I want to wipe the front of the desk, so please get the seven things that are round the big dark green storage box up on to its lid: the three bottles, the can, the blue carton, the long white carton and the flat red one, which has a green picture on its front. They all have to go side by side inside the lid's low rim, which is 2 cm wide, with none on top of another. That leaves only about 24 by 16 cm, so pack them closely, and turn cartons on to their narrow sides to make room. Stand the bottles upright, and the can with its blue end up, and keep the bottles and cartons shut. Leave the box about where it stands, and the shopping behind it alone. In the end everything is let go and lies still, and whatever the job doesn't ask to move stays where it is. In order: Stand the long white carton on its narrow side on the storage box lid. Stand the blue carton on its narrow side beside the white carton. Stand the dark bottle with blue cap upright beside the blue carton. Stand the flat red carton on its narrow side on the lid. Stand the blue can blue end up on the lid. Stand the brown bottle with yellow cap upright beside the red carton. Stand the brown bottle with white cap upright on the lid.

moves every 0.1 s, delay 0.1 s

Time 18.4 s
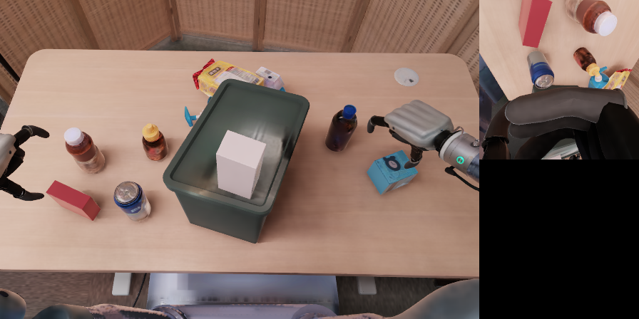C561 R578662348479597491437494577091e600564287 L406647330547583530502465594100e380568260

R517528507506509493500
R515525506505508495500
R515524506506508493500
R516525507507508491500
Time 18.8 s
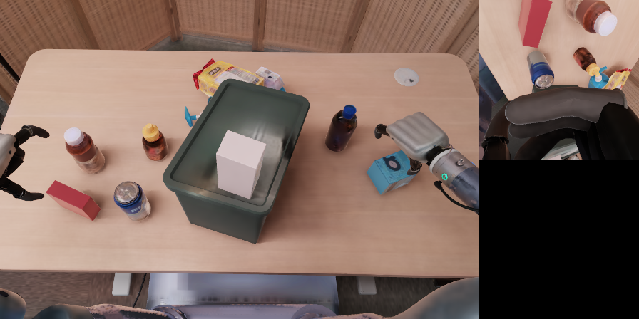C561 R585673350491600502445493583091e602576288 L406647330547583530502465594100e380568260

R512522505504507494500
R510517505504506494500
R510514505505506494500
R508513502504505495500
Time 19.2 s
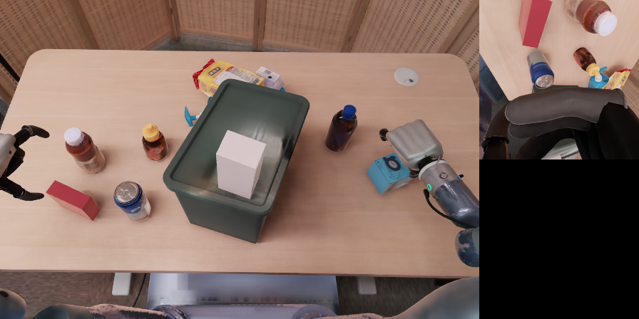C561 R590681353504599510451493587091e602587288 L406647330547583530502465594100e380568260

R507510503503504496500
R504507502502503498500
R504505501502503497500
R504505502503504495500
